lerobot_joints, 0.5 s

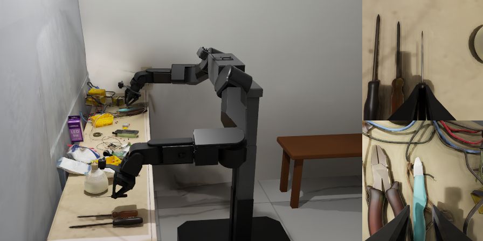R joints -24 64 17 -67 -56 32 56, 565 -560 51, 48 5 -88, 32 -94 12, 32. L joints 29 -65 -32 82 69 5 -59, 583 506 60, 48 0 -88, 0 -100 0, 10. Torso joints 66. Base. Camera 484 1768 787, -9 -93 -34, -99 10 0
{"right_j1.pos": -23.8, "right_j2.pos": 64.0, "right_j3.pos": 17.0, "right_j4.pos": -67.0, "right_j5.pos": -55.6, "right_j6.pos": 31.8, "right_j7.pos": 56.0, "right_grip.pos": 32, "left_j1.pos": 29.5, "left_j2.pos": -65.4, "left_j3.pos": -31.8, "left_j4.pos": 82.1, "left_j5.pos": 69.1, "left_j6.pos": 5.3, "left_j7.pos": -58.8, "left_grip.pos": 10, "t1.pos": 65.7, "forward.pos": 0.0, "left.pos": 0.0, "turn_left.pos": 0.0}

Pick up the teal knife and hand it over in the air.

{"right_j1.pos": -24.5, "right_j2.pos": 63.7, "right_j3.pos": 17.6, "right_j4.pos": -66.0, "right_j5.pos": -54.3, "right_j6.pos": 32.0, "right_j7.pos": 55.1, "right_grip.pos": 33, "left_j1.pos": 29.1, "left_j2.pos": -65.0, "left_j3.pos": -32.1, "left_j4.pos": 81.3, "left_j5.pos": 68.7, "left_j6.pos": 4.9, "left_j7.pos": -57.9, "left_grip.pos": 0, "t1.pos": 65.7, "forward.pos": 0.0, "left.pos": -0.1, "turn_left.pos": 0.0}
